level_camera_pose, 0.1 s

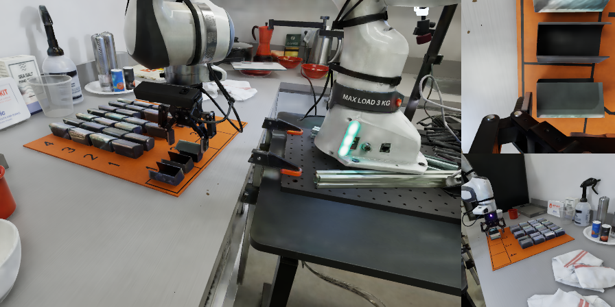R -90 320 576, 1 100 -2, -92 2 38, 88. Camera 350, 3 50 87, 100 -5 0
R477580394501600498408502538088

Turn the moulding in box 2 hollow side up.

R478579396500600500408500538088
